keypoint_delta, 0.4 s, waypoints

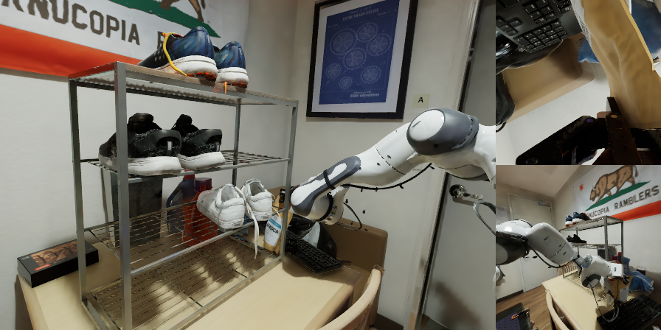R 170 325 1050, -44 49 75, -89 -37 -28, 4. Camera 541, 1 16 99, 100 -6 0

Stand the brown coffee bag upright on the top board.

R501491498496502497504506500
